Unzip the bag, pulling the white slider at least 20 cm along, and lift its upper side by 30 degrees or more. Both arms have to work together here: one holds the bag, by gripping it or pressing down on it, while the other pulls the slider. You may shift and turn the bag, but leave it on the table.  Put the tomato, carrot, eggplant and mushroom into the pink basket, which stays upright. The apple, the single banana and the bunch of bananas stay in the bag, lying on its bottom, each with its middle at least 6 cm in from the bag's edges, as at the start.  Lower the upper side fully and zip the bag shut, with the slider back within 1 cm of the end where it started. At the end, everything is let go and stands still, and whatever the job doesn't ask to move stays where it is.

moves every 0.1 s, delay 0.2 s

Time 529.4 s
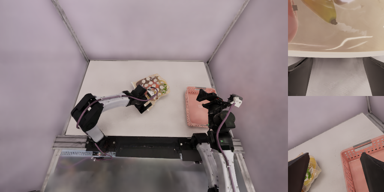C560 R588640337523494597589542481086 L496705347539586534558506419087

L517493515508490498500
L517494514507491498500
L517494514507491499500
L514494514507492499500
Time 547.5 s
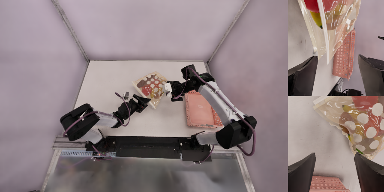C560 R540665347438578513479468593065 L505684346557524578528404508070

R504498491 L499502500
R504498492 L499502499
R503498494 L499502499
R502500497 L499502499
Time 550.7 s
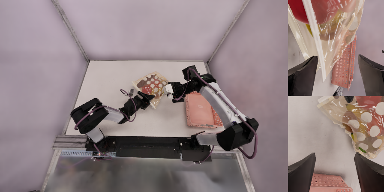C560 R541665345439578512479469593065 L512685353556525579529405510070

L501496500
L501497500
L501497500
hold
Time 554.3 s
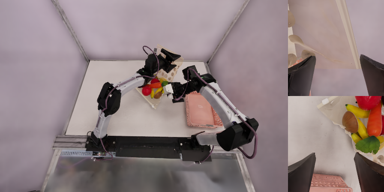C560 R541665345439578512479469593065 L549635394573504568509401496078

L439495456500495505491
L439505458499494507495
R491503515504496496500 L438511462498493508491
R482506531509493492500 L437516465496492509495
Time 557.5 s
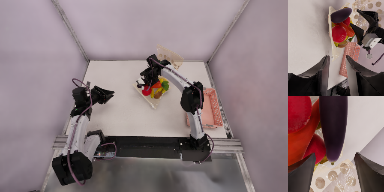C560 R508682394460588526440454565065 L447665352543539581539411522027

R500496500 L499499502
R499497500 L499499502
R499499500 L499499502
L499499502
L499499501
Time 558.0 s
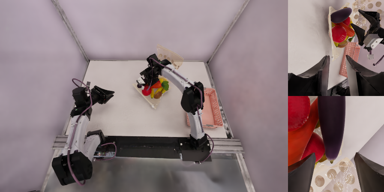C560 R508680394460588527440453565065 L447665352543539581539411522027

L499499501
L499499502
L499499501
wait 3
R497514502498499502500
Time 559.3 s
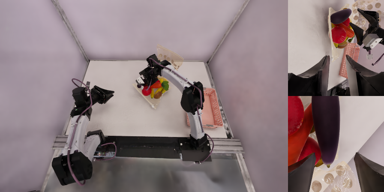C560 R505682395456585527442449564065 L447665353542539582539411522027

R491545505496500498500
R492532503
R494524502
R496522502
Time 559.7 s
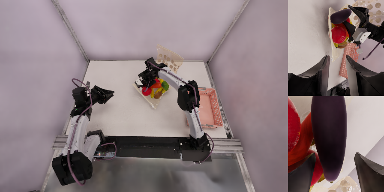C560 R503691397456586525442451566065 L447665353542539582539411522027

R498523501
R498523501498500499494
R498523501498500499494
R499522500498500499488
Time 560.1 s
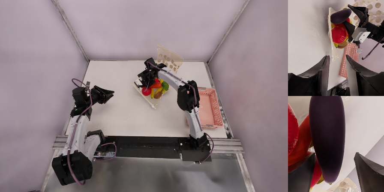C560 R502691398456586526443451565065 L447664353542539582539411522027

R499518499498499499488
R500511498498499499488
R500507498499499499488
R500505499499499500488
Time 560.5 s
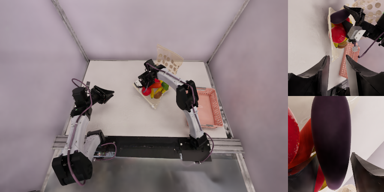C560 R502695398456586525442452566050 L447664353542539582539411522027

R500504499499499500488
R500504499499499500488
R500503499499499500488
R500503498499499500488
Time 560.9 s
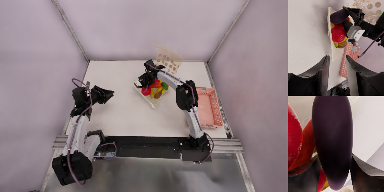C560 R502696398456586525442452566044 L447664353542539582539411522027

R500503499499500500494
R500503499499500500494
R500497499499500499494
R500492499499500499504
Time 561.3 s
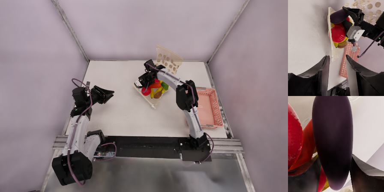C560 R502696398456586525442452566043 L447664353542539582539411522027

R501477497500500500500
R502462496
R503446494502500501500
R504432494503500502500
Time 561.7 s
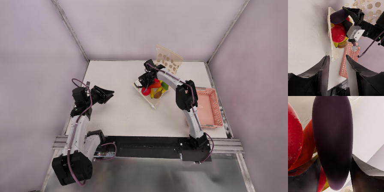C560 R502696398457587524442453567043 L447664353542539582539411522027

R505426492504500502500
R508421490504500501500
R508434490504500501500
R508451490
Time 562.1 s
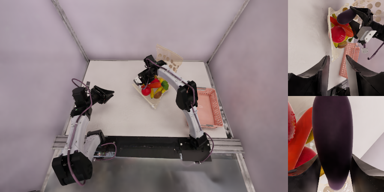C560 R501685398456586524442452566043 L447664353542539582539411522027

R509472490
R509476491
R507474494
R506473495503501501500
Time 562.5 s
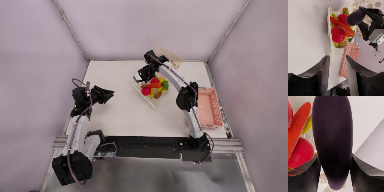C560 R502677397455586524442451566043 L447664353542539582539411522027

R505472497504501501500
R504472499505501502500
R503472501505501502500
R502480502504501502500
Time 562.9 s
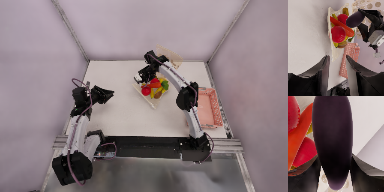C560 R503677395456587522442454567043 L447664353542539582539411522027

R501492502
R501506501
R501512501
R501512501
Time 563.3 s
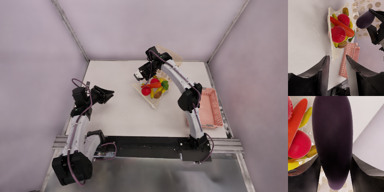C560 R503667395453584527443448564043 L447664353542539582539411522027

R501512501
R500511501
R500511501
R499509501
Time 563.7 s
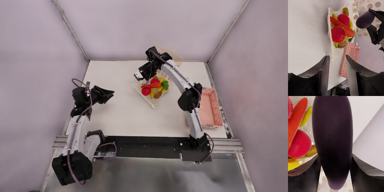C560 R503668395454584527443448564043 L447664353542539582539411522027

R499509501
R499508501
R499508501
R499507501
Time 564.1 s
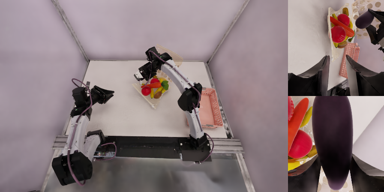C560 R503668395454585527443449564043 L447664353542539582539411522027

R499504501
hold
hold
R499497501
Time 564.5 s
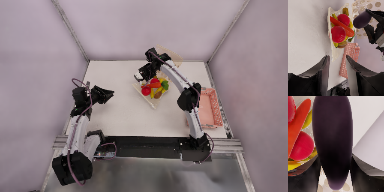C560 R503671395455585526443450565043 L447664353542539582539411522027

R499497501
R516494480496513503500
R533491460491526506500
R550485441487537509500
R554460440491543513500
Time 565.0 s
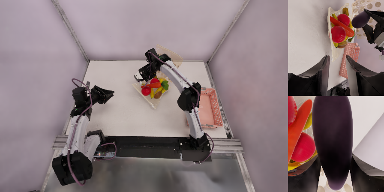C560 R505675393457587524445454570043 L447664353542539582539411522027

R554449446494547516500
R556459447492548516500
R563478449487549514500
R569490450484550512500
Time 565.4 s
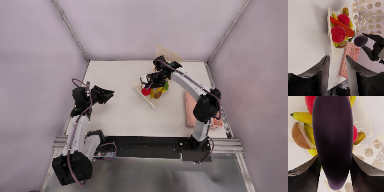C560 R521670373461588526477463590043 L447664353542539582539411522027

R572496452483550511500
R575498450482549511500
R575501454482548511500
R574504457482547512500
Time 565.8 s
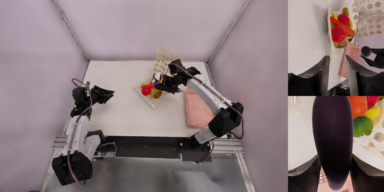C560 R541668359465588532525476594043 L447664353542539582539411522027

R566508465481545513500
R559511469480544513500
R550513477480543514500
R544514481480542514500
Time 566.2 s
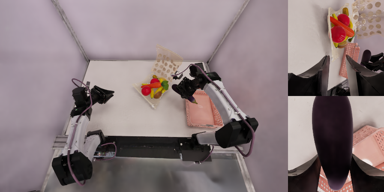C560 R566670350474590534569493572043 L447664353542539582539411522027

R536515486480542515500
R531516489479542515500
R523512493481540514500
R519507496484538513500
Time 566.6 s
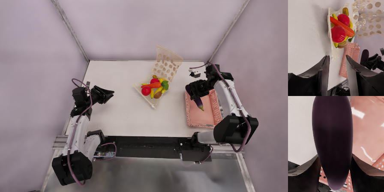C560 R582674347478593529593511535043 L447664353542539582539411522027

R513500499489530510500
R509497500492523509500
R503495498495514506500
R499494498497508505500
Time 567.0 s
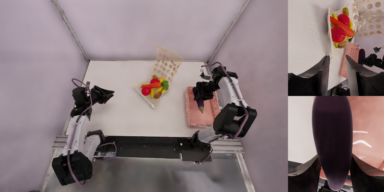C560 R590679346478595522597523498043 L447664353542539582539411522027

R497493497498504504500
R497493497499502503500
R498493497499502503500
R498493497499501503500
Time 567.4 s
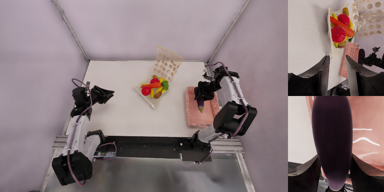C560 R591679347478595521596525489043 L447664353542539582539411522027

R498494497
R499496498
R499499498
hold
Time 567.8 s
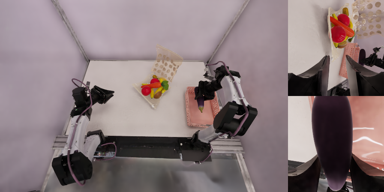C560 R590678346476595521596527488043 L447664353542539582539411522027

hold
hold
hold
hold
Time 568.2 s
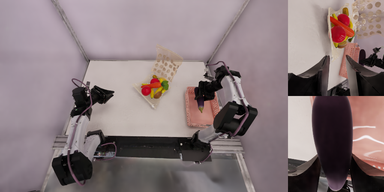C560 R590678346475595520595528487043 L447664353542539582539411522027

R501519500
R501538500
R501557499
R501565500
R503558506504500498500
R504550509505500498500
R504536510506500498500
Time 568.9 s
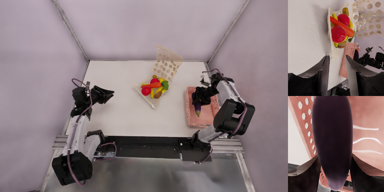C560 R589692343474595516595528486043 L447664353542539582539411522027

R504527509505500498500
R503517507504500498500
R502511504503500499500
R501508501502500499517
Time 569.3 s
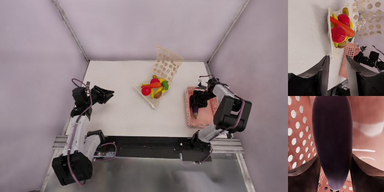C560 R590703344475595519595528486043 L447664353542539582539411522027

R500507498501500499517
R499507497500500500514
R499506496
R499505497
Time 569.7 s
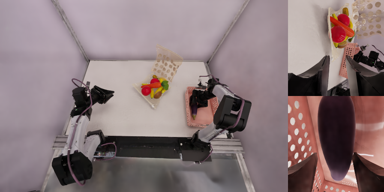C560 R591704346476595521595527487059 L447664353542539582539411522027

R499503498
hold
R500488500
R500475501
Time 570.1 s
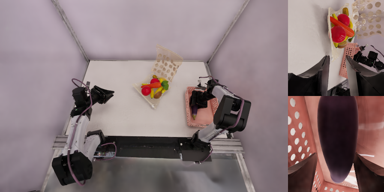C560 R590705345476595520595527487059 L447664353542539582539411522027

R500451501
R501428502
R500419501
R497421495501498499500
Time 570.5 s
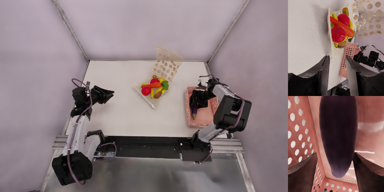C560 R590700346475595519595528486059 L447664353542539582539411522027

R491446487498493499506
R487469484497488498506
R481484484498477496525
R478487489502468493522
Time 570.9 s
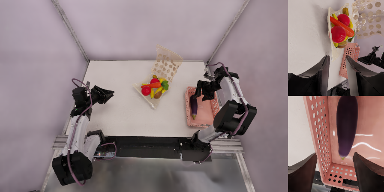C560 R591681349477594524596527489062 L447664353542539582539411522027

R475485495506460491516
R475483499509455489500
R473481501511453488500
R470481502511451488500
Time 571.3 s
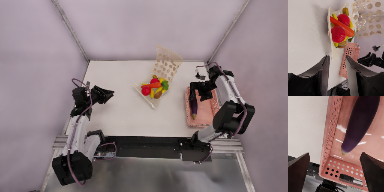C560 R584680346473595516596524516085 L447664353542539582539411522027

R466481503511451487500
R463482505511451487500
R458483507511452488500
R455485508511452488500
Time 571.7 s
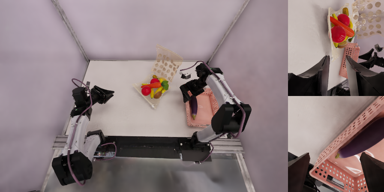C560 R572678348474596512579513559085 L447664353542539582539411522027

R451488512510453488500
R447492515509453487500
R443496519508454487500
R440497521509454487500
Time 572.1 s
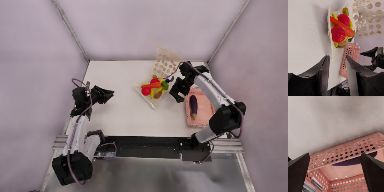C560 R556674350477597511543500590085 L447664353542539582539411522027

R436499525509454487500
R433501528510453487500
R432504532510453487500
R433507533510453487500
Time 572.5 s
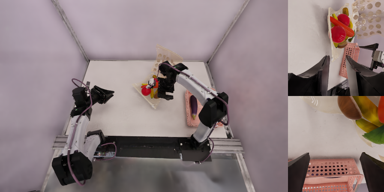C560 R534676356481598509498491600085 L447664353542539582539411522027

R435510535510452486500
R436512536509452486500
R460507523507464488500
R484503509504477490500
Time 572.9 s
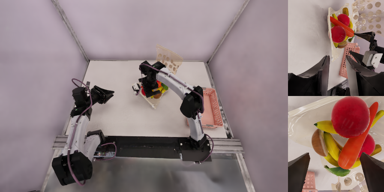C560 R510680368484598511454483587085 L447664353542539582539411522027

R506497495501488491500
R509489495501494494500
R507489496501497496500
R506489497501498497500
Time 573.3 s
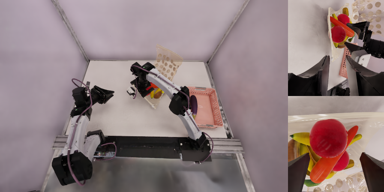C560 R501684372488599511434484574085 L447664353542539582539411522027

R504489498
R502491499
R500494499
R499497499
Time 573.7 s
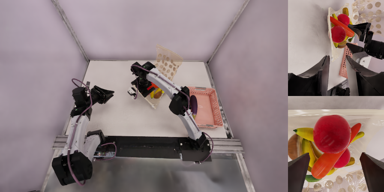C560 R502682372491599511432486572085 L447664353542539582539411522027

R499498499
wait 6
R500512500499500500500
R502524501498500499500
R502534501
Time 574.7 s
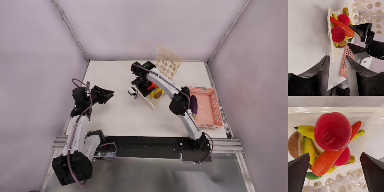C560 R503682372491599511432486572085 L447664353542539582539411522027

R498537503
R494532506
R493527508502500503500
R495521505
